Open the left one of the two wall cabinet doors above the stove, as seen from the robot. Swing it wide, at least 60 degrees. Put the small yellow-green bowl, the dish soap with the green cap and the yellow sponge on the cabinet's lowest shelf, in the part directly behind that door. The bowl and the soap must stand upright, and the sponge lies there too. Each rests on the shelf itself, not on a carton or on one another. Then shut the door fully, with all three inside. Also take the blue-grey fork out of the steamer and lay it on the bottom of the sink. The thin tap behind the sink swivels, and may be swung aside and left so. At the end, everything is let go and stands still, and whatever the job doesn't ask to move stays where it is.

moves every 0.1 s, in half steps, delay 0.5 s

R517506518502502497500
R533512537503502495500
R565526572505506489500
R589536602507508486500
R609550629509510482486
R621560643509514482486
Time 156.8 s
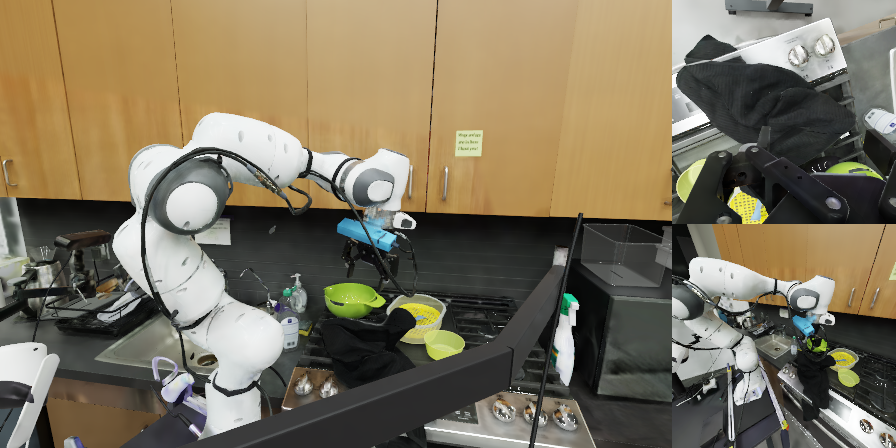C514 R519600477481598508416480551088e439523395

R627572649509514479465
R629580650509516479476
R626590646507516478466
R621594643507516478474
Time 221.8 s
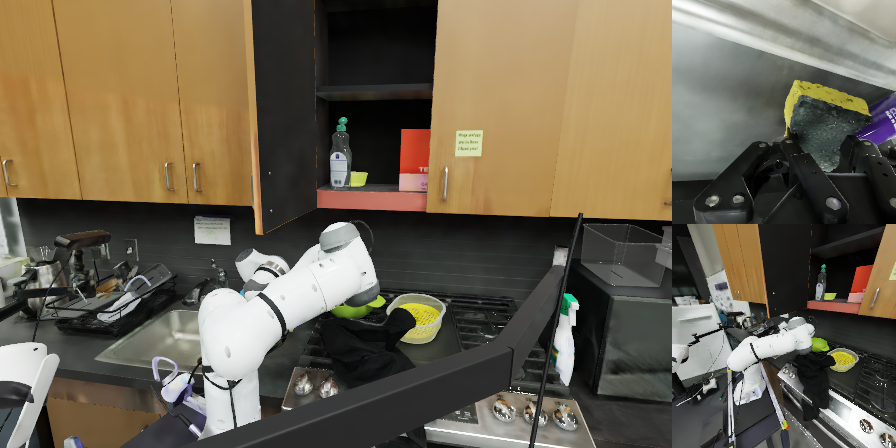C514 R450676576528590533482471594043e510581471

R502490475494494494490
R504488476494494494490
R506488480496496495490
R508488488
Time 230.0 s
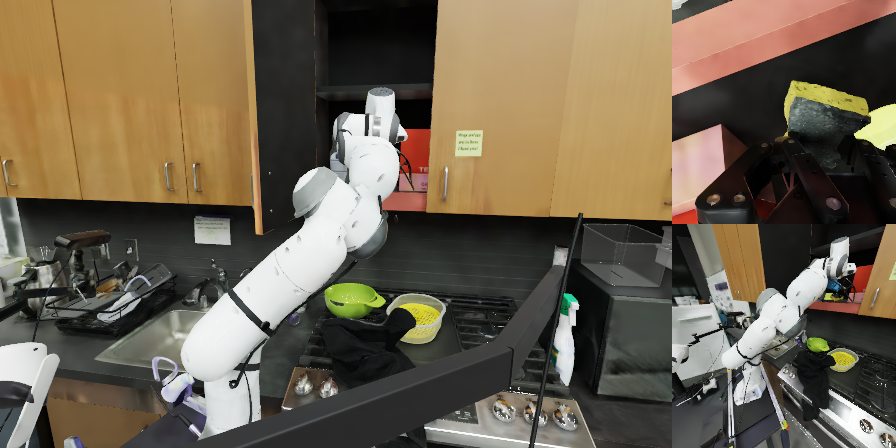C514 R537541582503580560413472541041e504542437

R487390422
R476382381
R465386350497500501500
R458408328496498499500
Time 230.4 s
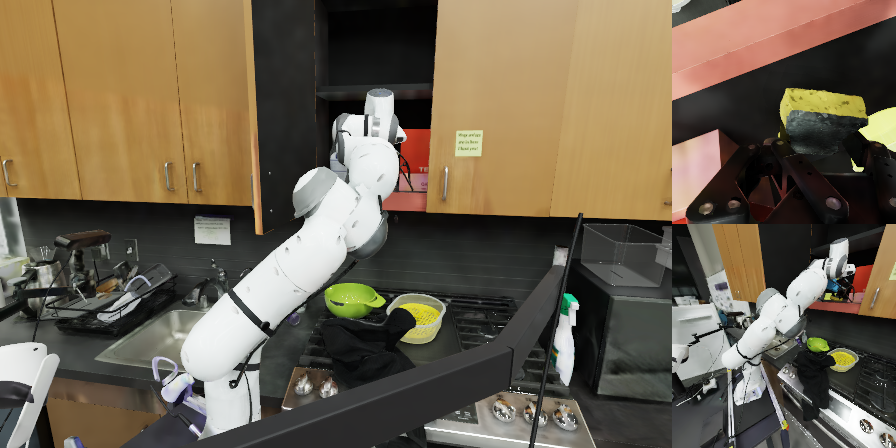C514 R536542582503580560413472541061e504542436

R452434319496496499500
R446458320496496499492
R441472322497496501492e473504353
R432476323498494503483e475518354
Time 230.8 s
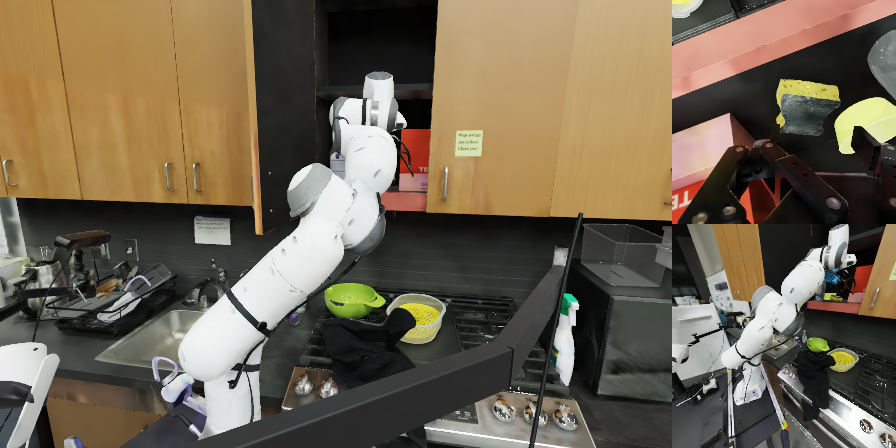C514 R534529572503580560414472542071e502539431

R426478322499494504490
R418478323501496503481
R411480326502496504490
R403482328503498502481
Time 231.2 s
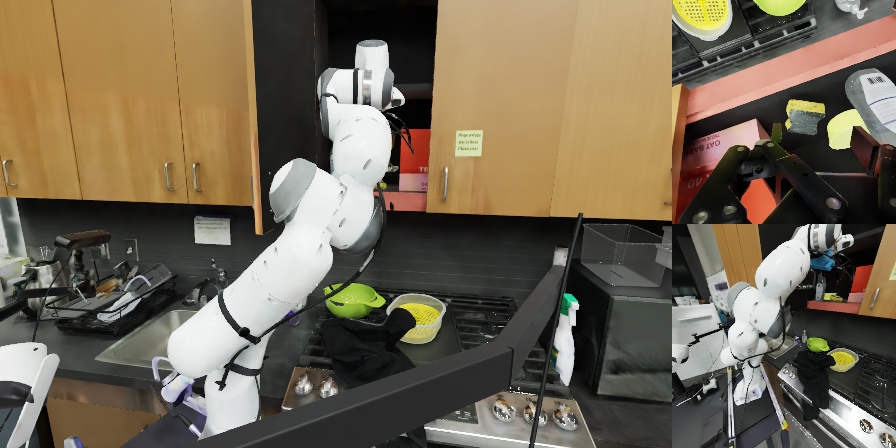C514 R529518546506581558413476543066e498536413

R399484330503498502490e460548383
R392486333502500501481e451548389
R390488336502502501490
R384490342501504498480
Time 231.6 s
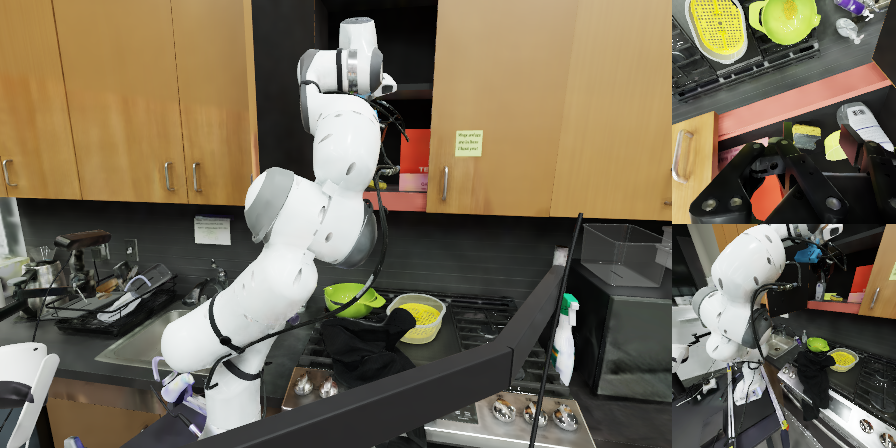C514 R520513520509582556413479545046e492538394

R379492346501506498489
R372494353499508497480e433540424
R366494358501510496489e424534430
R352494376499514494490
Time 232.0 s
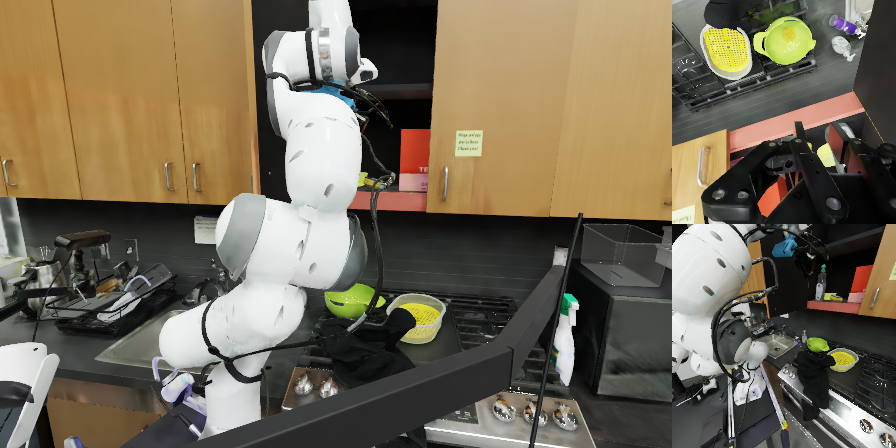C514 R506510496511582556413480546026e486543378

R342496391500518493500
R333500426498522492500
R331504455497524491500
R341508493496528492500e387470504
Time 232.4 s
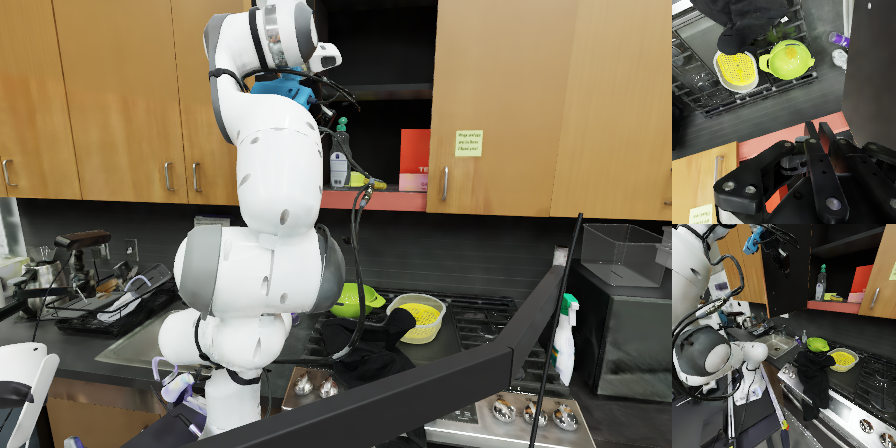C514 R488508474517582555415483550005e477548366

R353508520494530491500e382456523
R390506557491532492500
R421504582491534492500
R467500601492530494500
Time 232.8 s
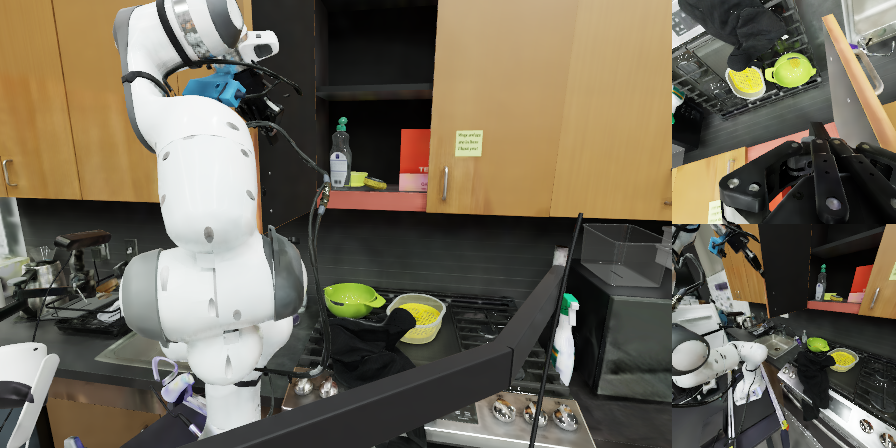C514 R465507459527580554420488559000e464550359

R499494610493528496500
R521486595497522498500
R529480576498516496500
R513476545501508498500
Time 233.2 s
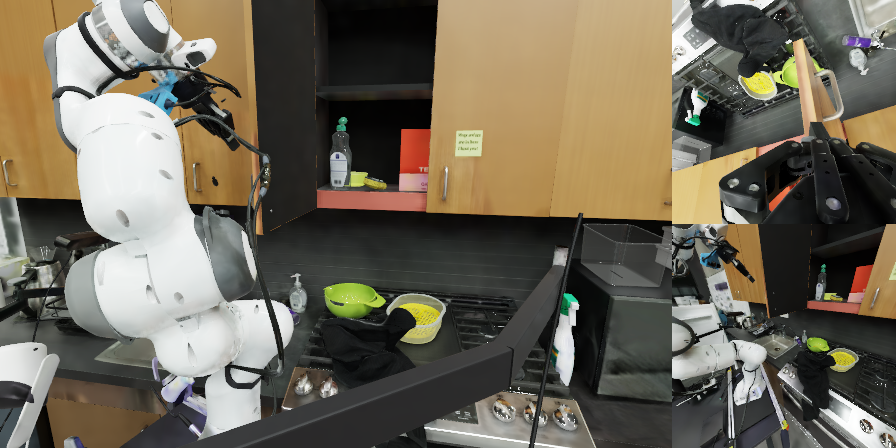C514 R445510462542578546431494572000e449546360

R501472520e487486520
R493472503e489494509
R490470493
R487474494
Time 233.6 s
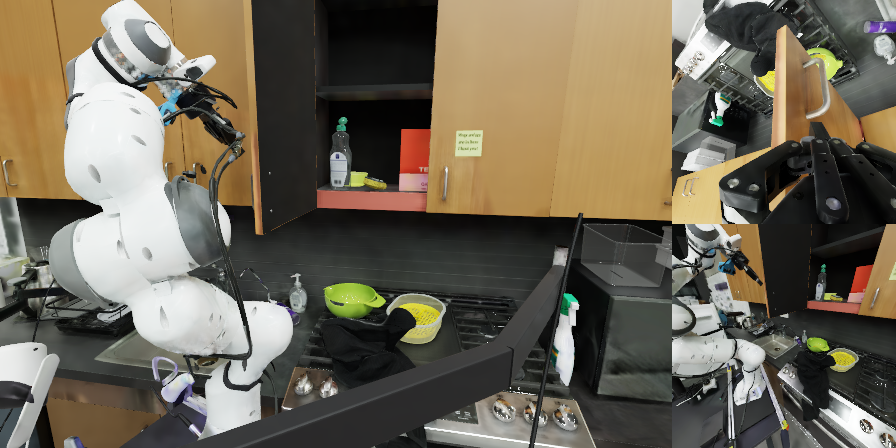C514 R446514477552578535443500582000e440538368

R487476494
R489480495
R492488497
R497496498
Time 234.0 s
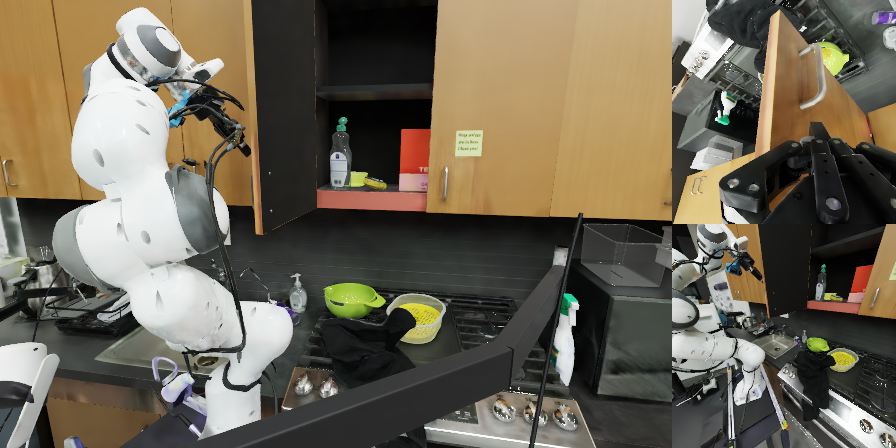C514 R448514482554578532447501585000e438536372

hold
R498506499
R498506499
R498504499
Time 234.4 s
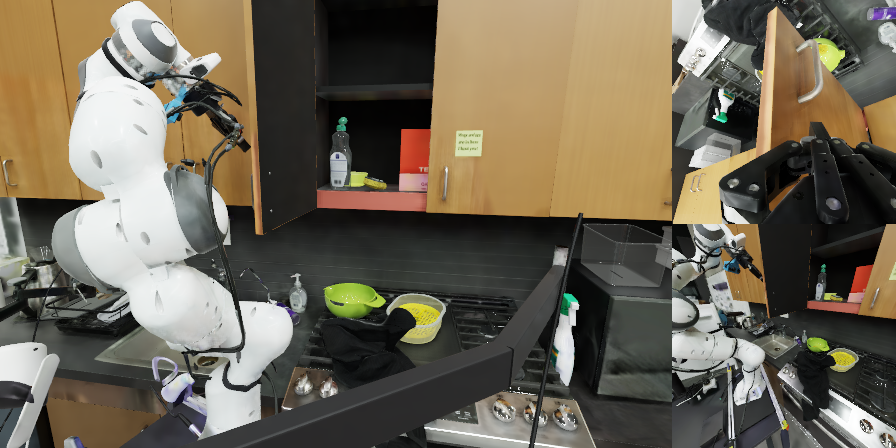C514 R447511482554577535446499584000e438536372

hold
hold
hold
R513502494
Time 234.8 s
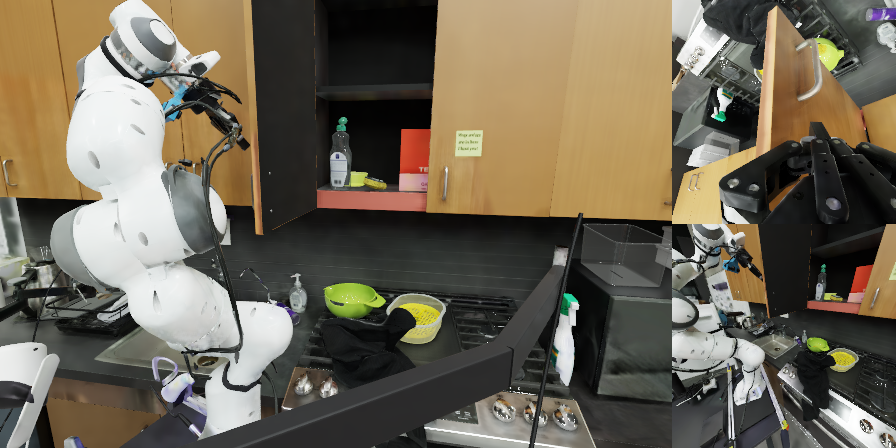C514 R447510481553577535445499584000e438536372

R527502492
R541500489
R550500485
R565502478501496498500
R575502473503494495500
R598504471504490493500
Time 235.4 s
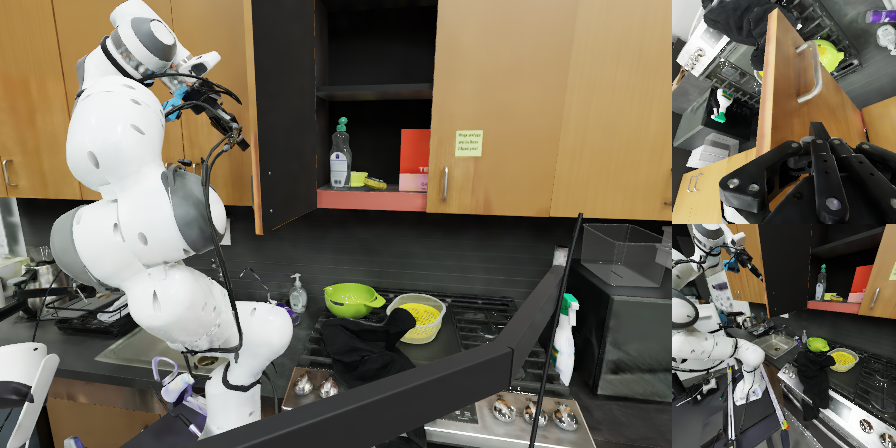C514 R447511481553577535445500584000e438536372

R620504471506488492500
R644506478507484490500
R660508483508482491500e555550445
R669508494508480491500e555546453
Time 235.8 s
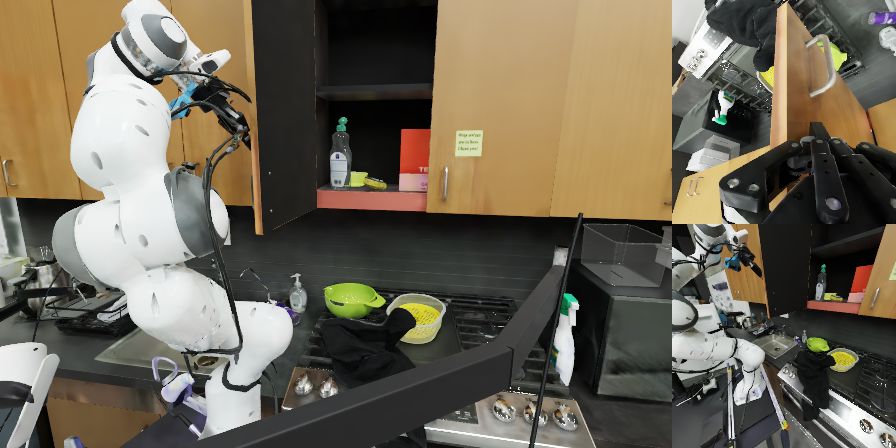C514 R453510480551579534445500583000e439536371

R674510505507480490500
R673510518507480490500
R668512532507478490500
R664510549507478490500
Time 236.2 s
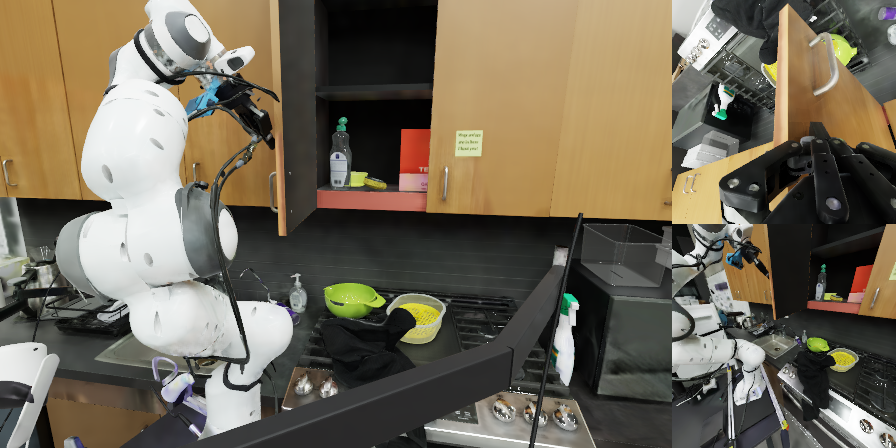C514 R468509476550578537441500580000e443540367

R659510560507478490500
R654508576507478490500e569488522
R648506588504478491500e568478535
R643504602504478491500
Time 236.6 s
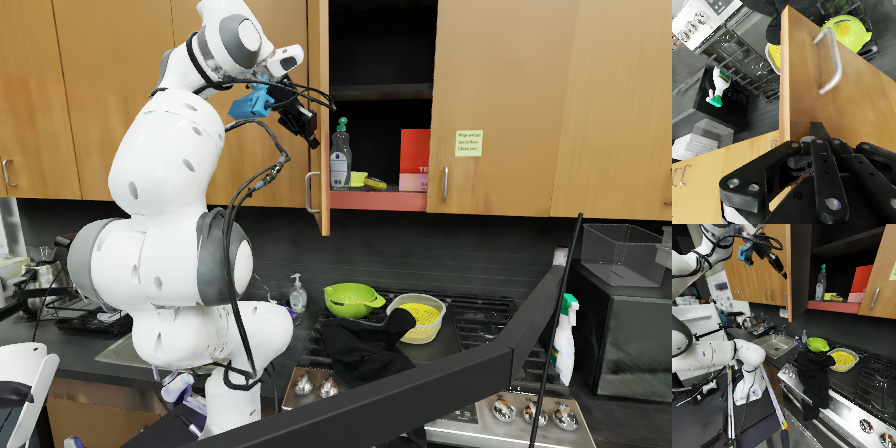C514 R493509475548577543434499575000e450544363

R641498613502480489500
R636494628503480492500
R632492638503480492500
R623490648503480492500
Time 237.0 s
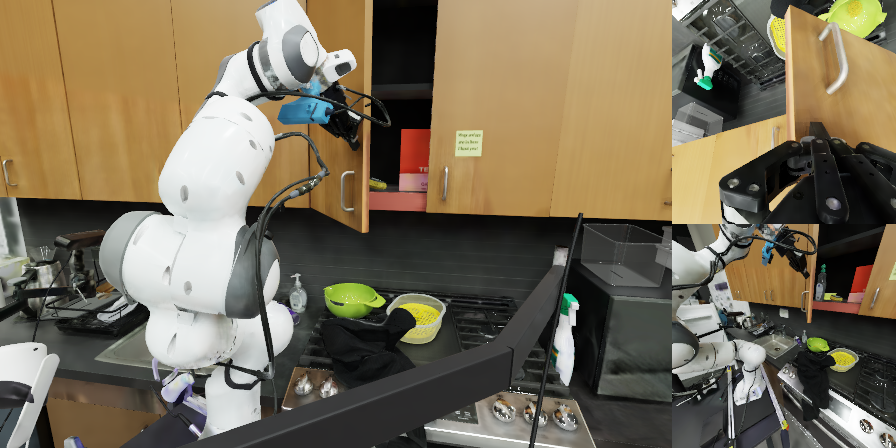C514 R517510480544574551426498568000e459544363

R615490656502482489500e566444621
R601488658501482491500e556446629
R589488659503482492500
R571486653502484494500
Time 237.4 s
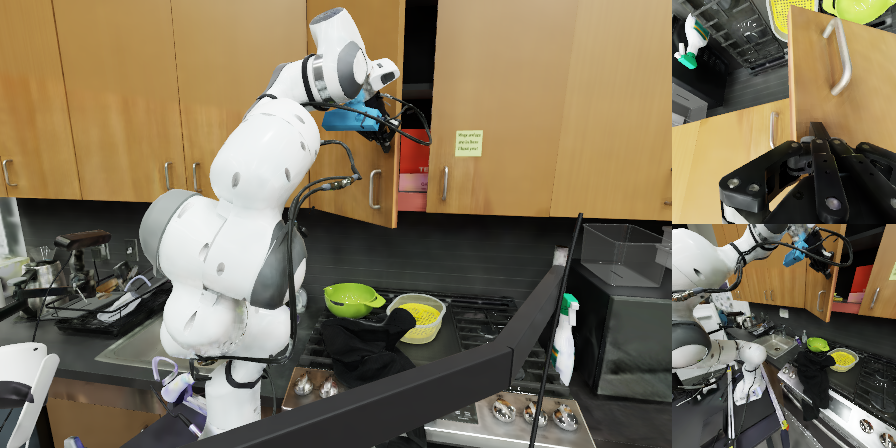C514 R537512493540572557420497560000e467540370

R559486647502486494500
R544484632502486494500
R534484623502488494500
R524486605503490495500
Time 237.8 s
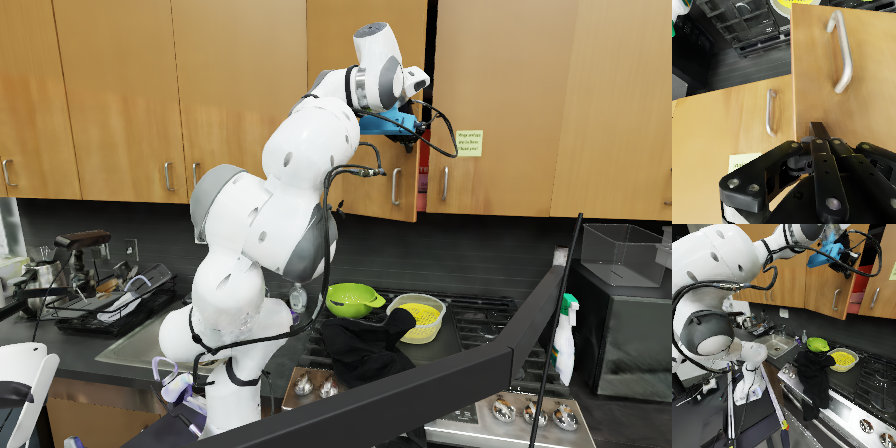C514 R553512511536570562415498552000e478534383

R516486592503492495500
R508488575503494495500
R504492563502494497500
R501494553502494497500
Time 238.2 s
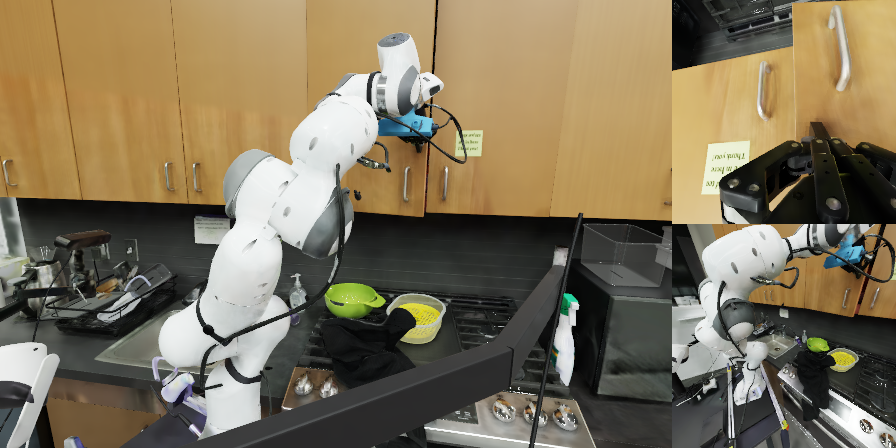C514 R563512528532569565411498546000e484530398

R500496550502496497500
R498498549e500494540
R497500551501496498500
R496500553
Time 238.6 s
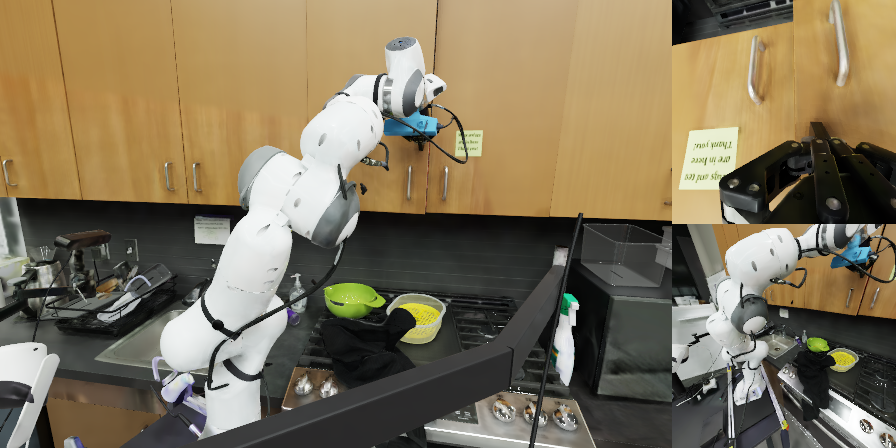C514 R566511538531568566410499543000e486529408

R496500553
R493500546
R493500539
R491502532
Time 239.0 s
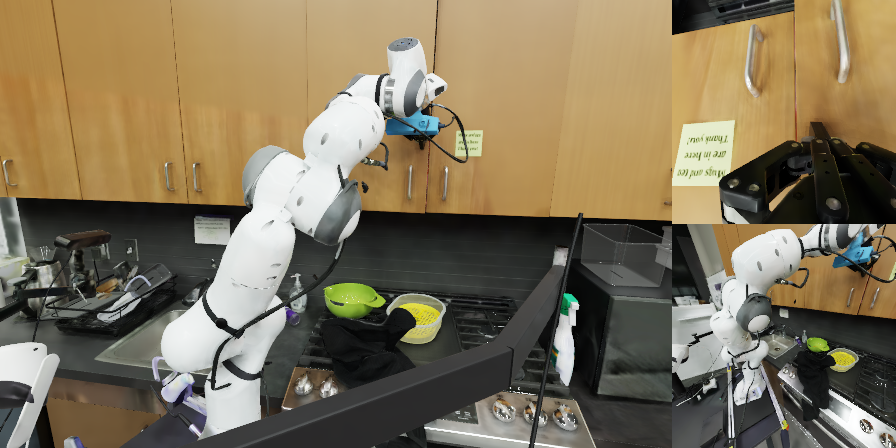C514 R567510541530568567409499542000e487529411

R491502528
R487502513
R484502499
R476498467
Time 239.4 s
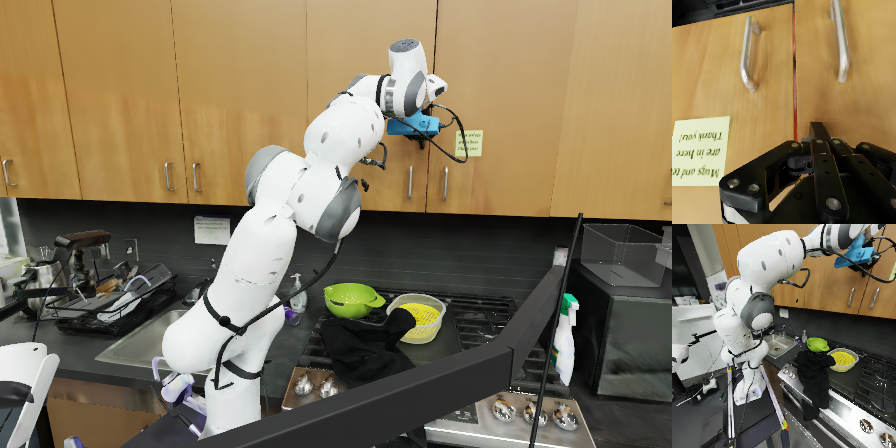C514 R568510544530568567409499542000e487528415

R468498436
R461502417500496500540
R457506409502494501540
R461510421502492501540
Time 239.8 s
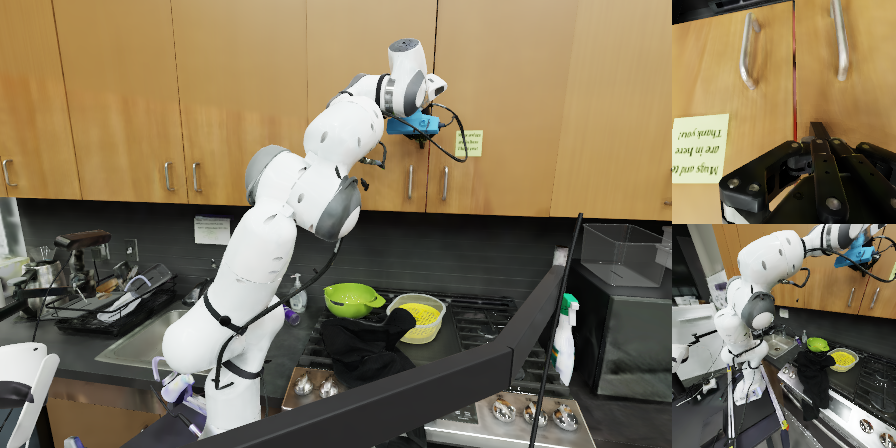C514 R568510544530568567409499542000e487528414

R462512434502492501540
R469514463500492500540
R474516485498494499540
R477518502498494499540
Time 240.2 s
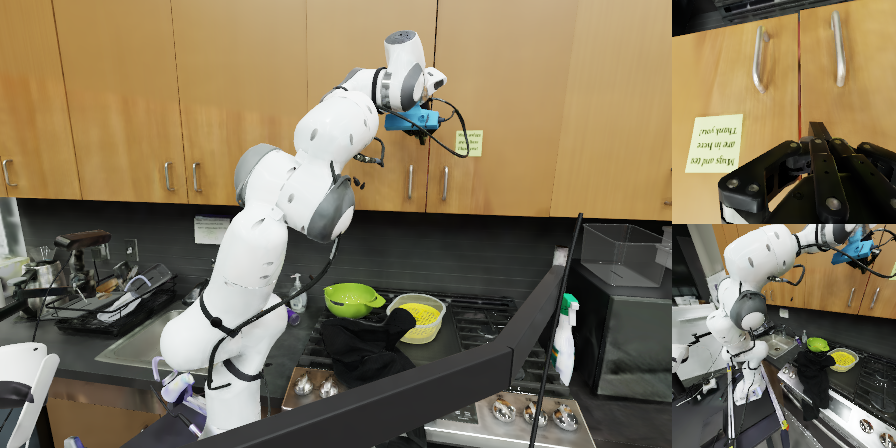C514 R566507535532567566410501543007e484528408

R481518507497496498539
R483516508497496498530
R485514504498498496521
R488510504499498497512
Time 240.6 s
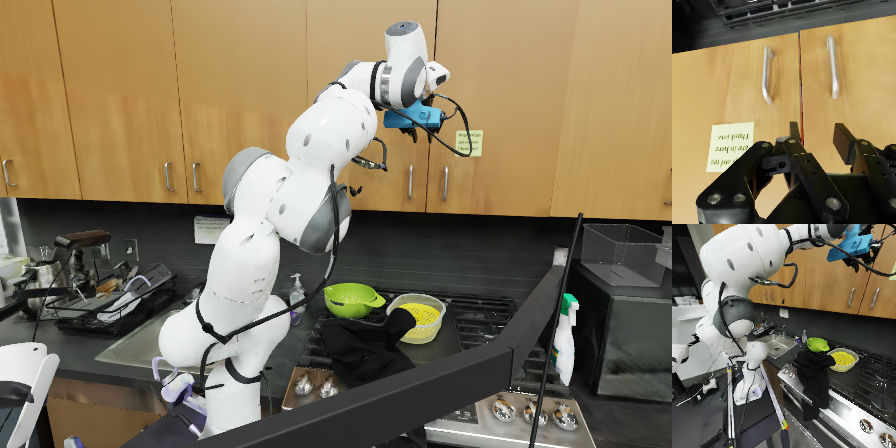C514 R564506524530567568409499542044e482529399

R492506502
R494502501
R499500502
hold
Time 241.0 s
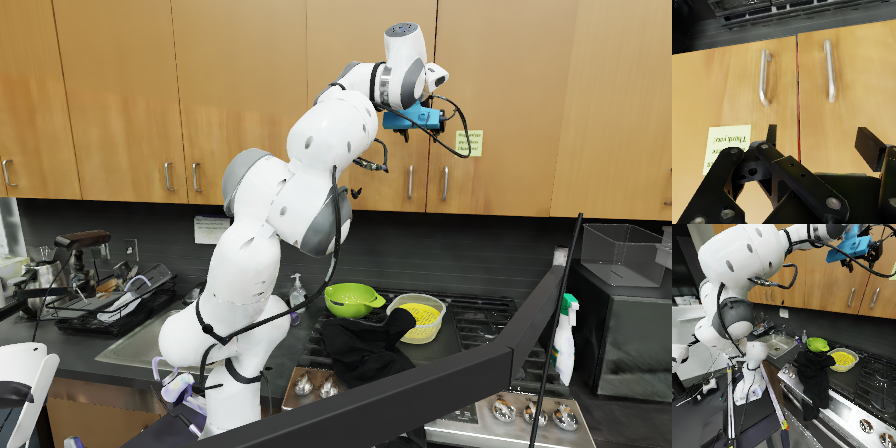C514 R562507524530567568409500541081e483530397

R502498504
R501496506
R501496506
R502496504
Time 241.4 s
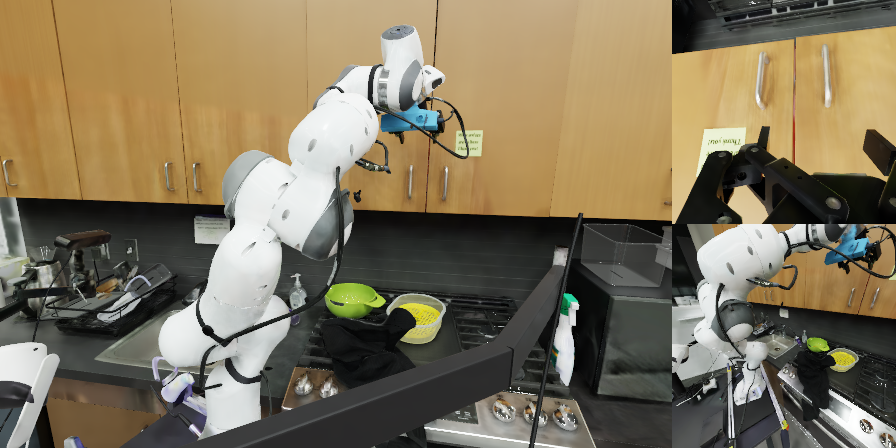C514 R561508524530568567408501539088e483531396

R502498504
hold
hold
hold
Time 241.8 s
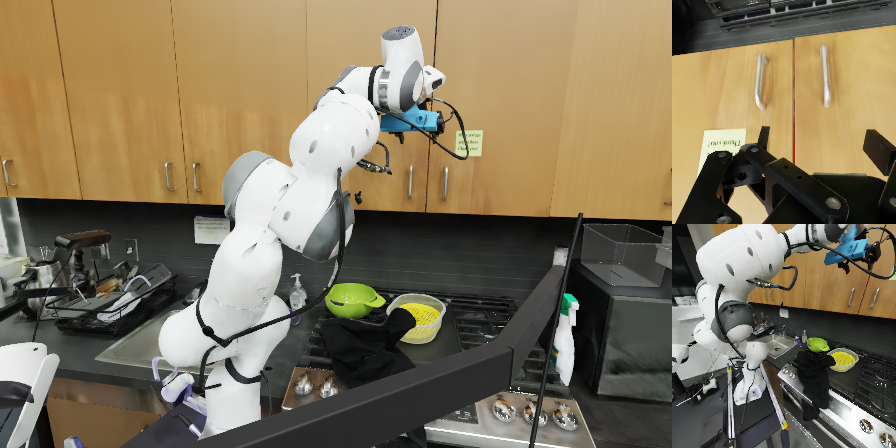C514 R561508524530567568408500540088e483531395

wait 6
R504500505
R505500511
R506498516
R506498521
R506496521
R506494521
R505492518
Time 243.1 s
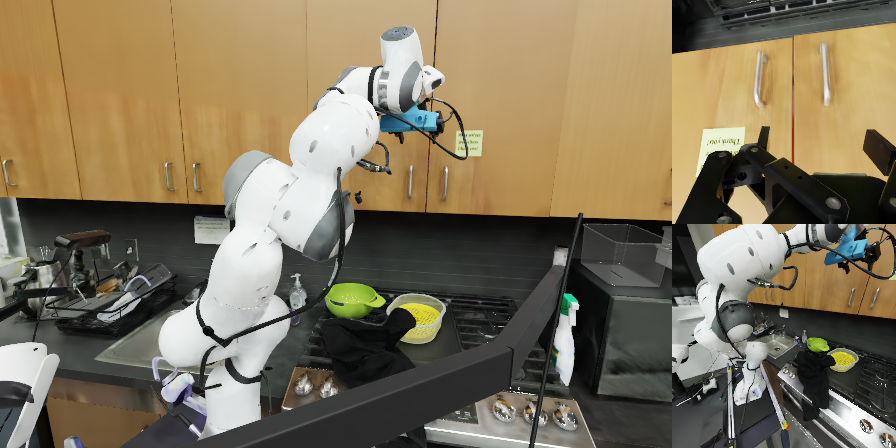C514 R561508525530567568408500540088e483531396

R505492518
R505492518
R506492521
R506492521
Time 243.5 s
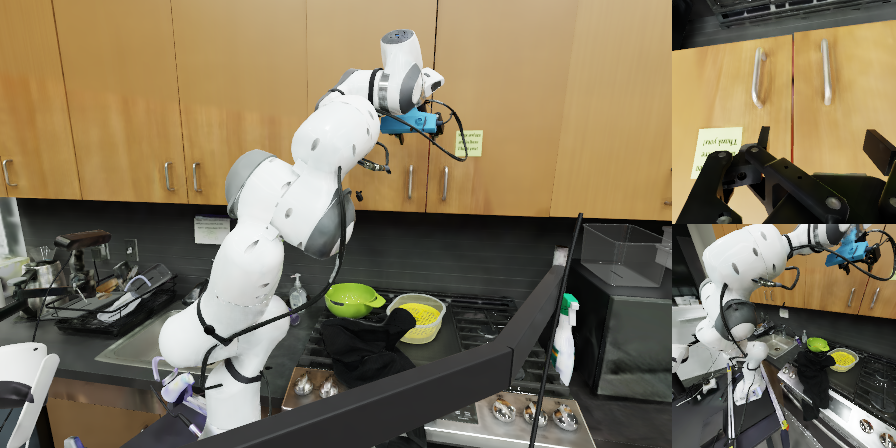C514 R561509528530567568408501540088e484530398

R503492517
R502492516
R502492516
R502492518
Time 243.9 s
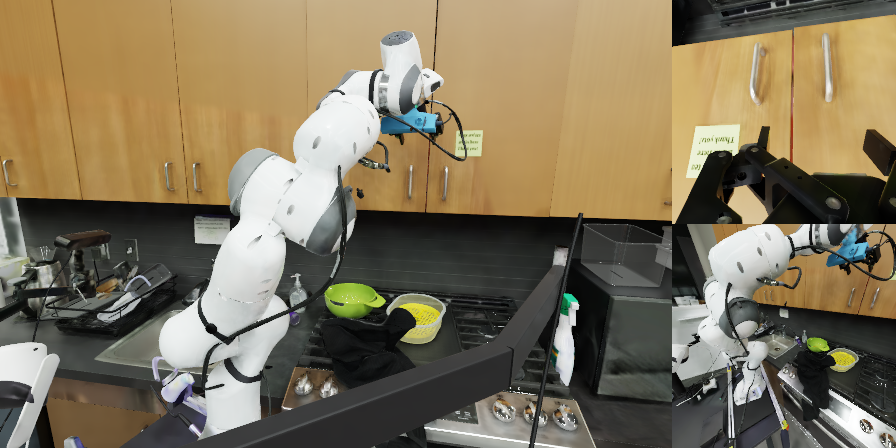C514 R562509530531567568408501540088e484530400

R502494518
R501494520
R501494520
R500492522
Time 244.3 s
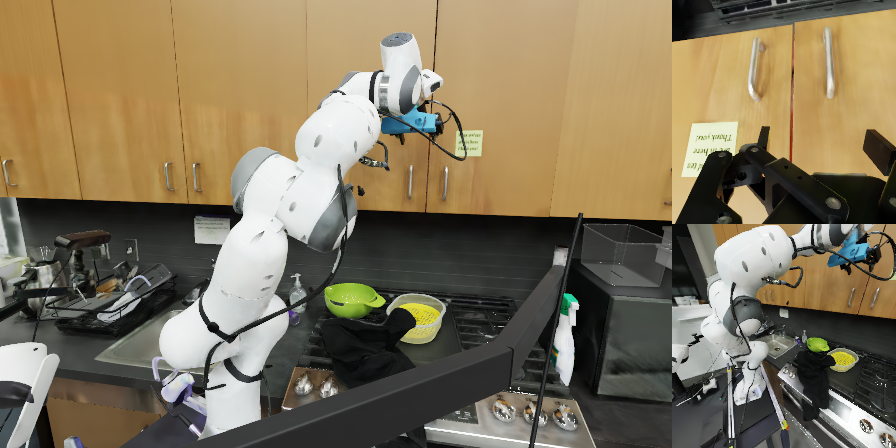C514 R563509533531567567409502540088e485529403

R500492522
R500492522
R501492520
R501494520
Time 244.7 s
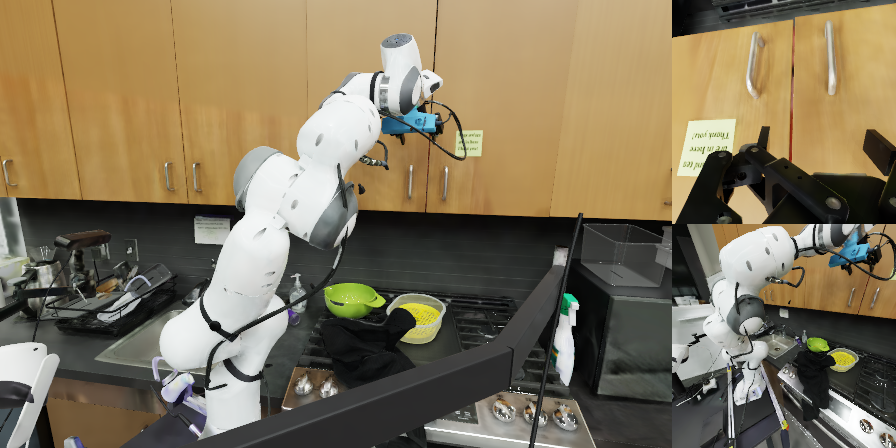C514 R564509536532567567409502541088e485529405

R502494516
R500494514
R500494514
R500494514
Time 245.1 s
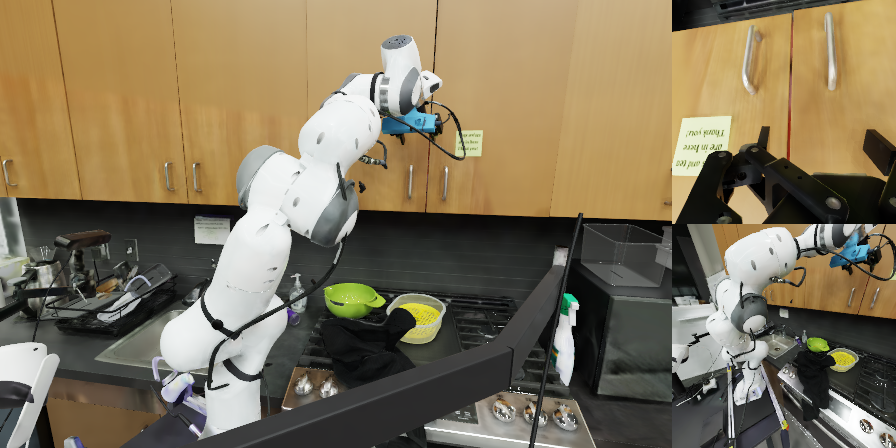C514 R564509539532567567409502541088e486529408

R501494517
R501494517
R501494517
R501494517
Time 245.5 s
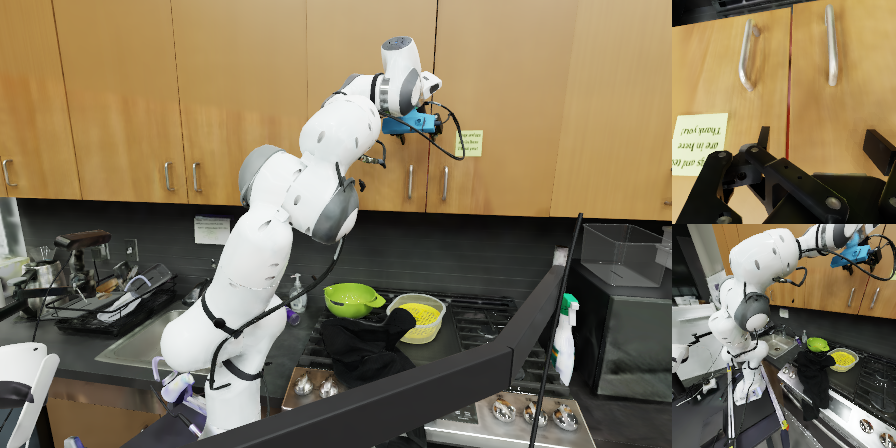C514 R565509541532567567409502541088e486528410

R501494517
R499494516
R499494516
R500494519
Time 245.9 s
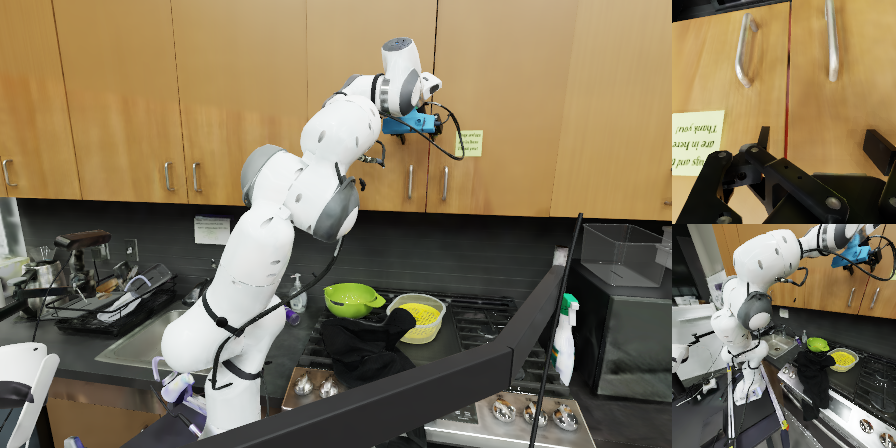C514 R565509543532567567409502541088e486528413

R500500500500500500500
hold
hold
hold
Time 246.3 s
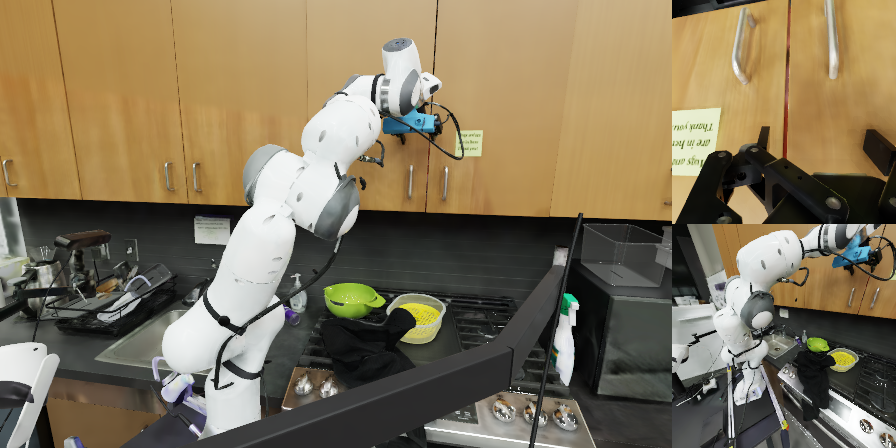C514 R566509545531567567409501541088e486528415

R496502481
R489502462e496504459
R484504444
R481504437
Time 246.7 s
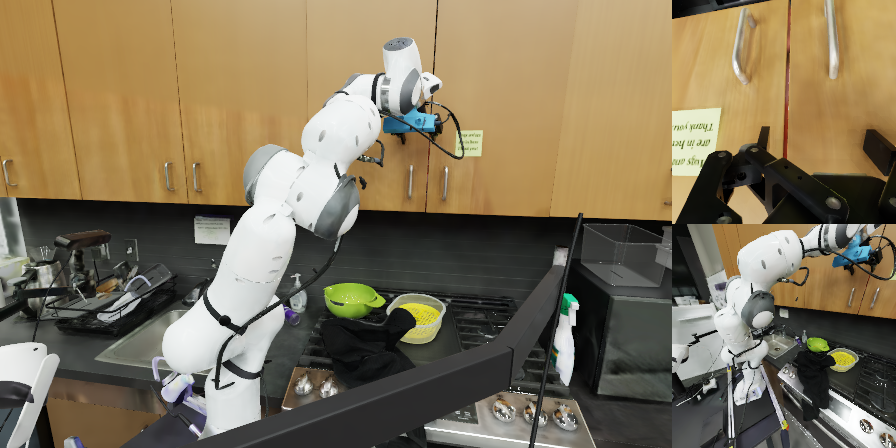C514 R566509545531568567409502541088e486528415

R480506439499496504500
R482508445499494504500
R482510459499494504500
R481510463499494504500
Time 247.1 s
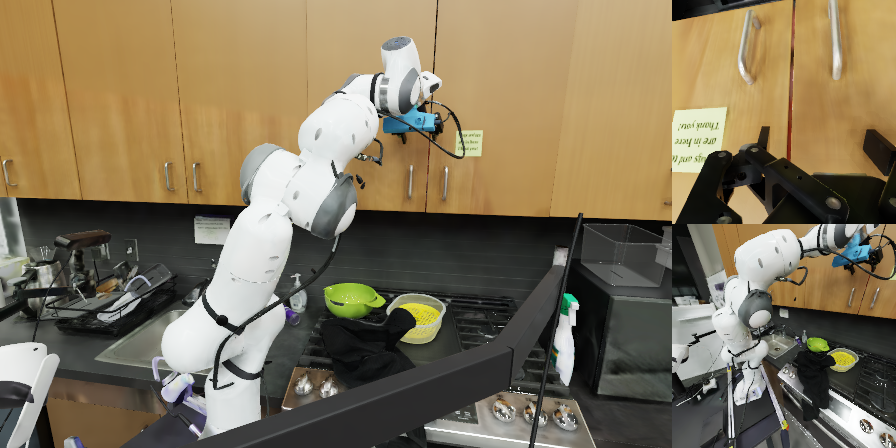C514 R566508543533567566410503543088e485527413

R482510466499496504500
R483510465
R483508465
R484508463
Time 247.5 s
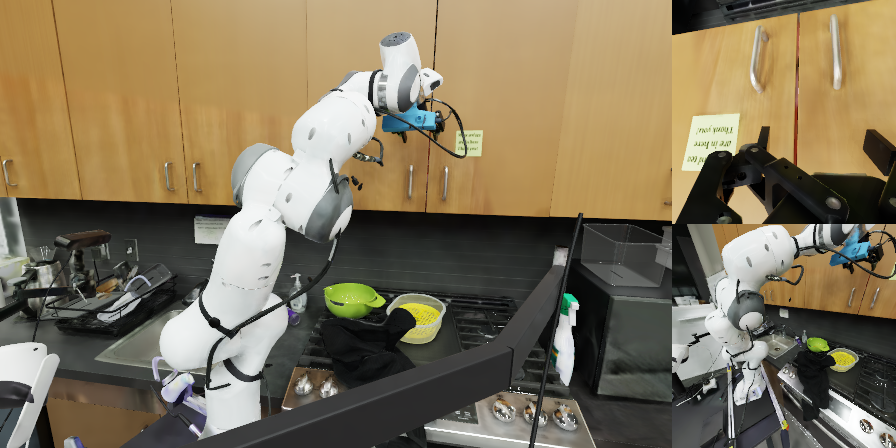C514 R565507536534567566410503543088e483527408

R484508463
R483508467
R484506473
R486506478
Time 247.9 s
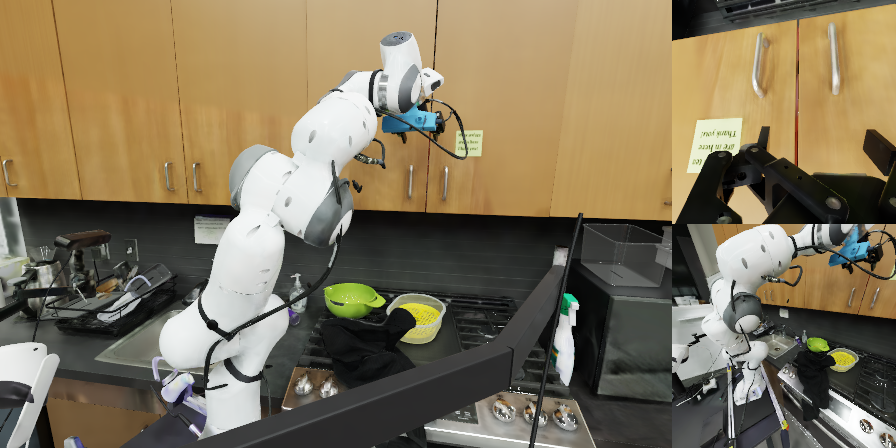C514 R564508533533567567410502543088e483528404

R486506481
R486506481
R488506482
R489504483
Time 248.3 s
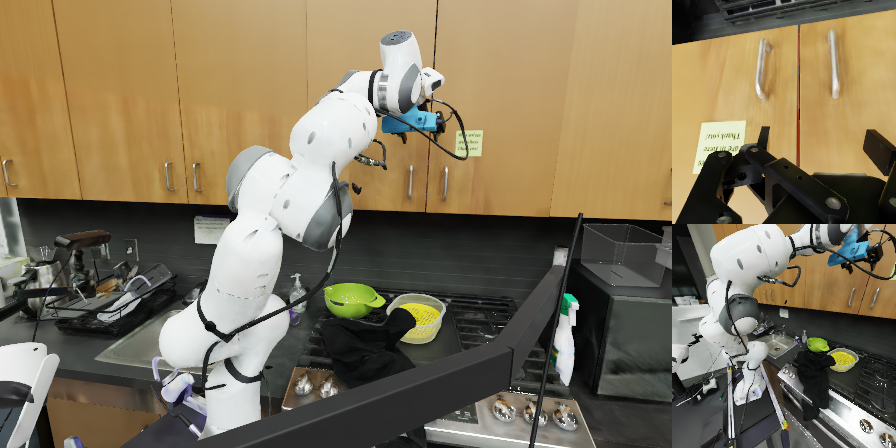C514 R564508531533566567410502543088e483529402

R493504488
R496502495
hold
hold
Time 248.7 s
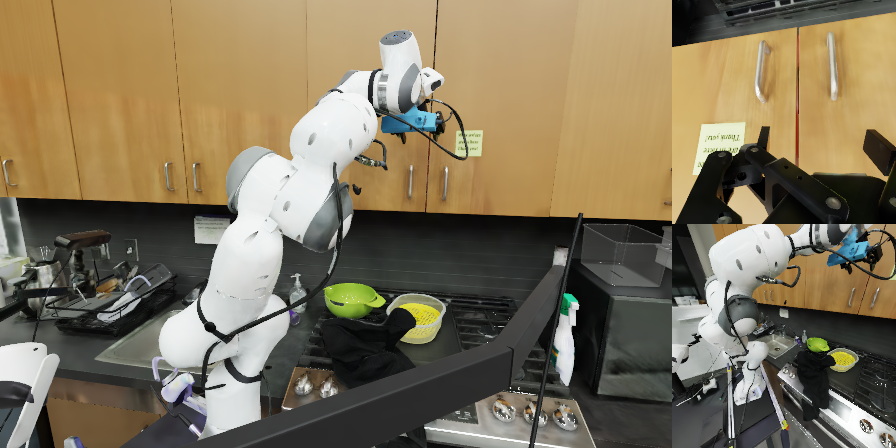C514 R563508530533567567409502542088e483529401

hold
hold
hold
hold
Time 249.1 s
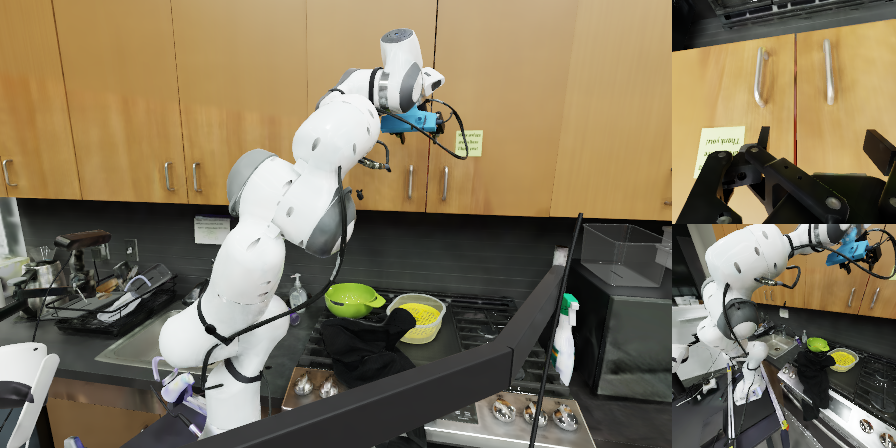C514 R562509528531567567409501541088e484530399

hold
hold
hold
hold
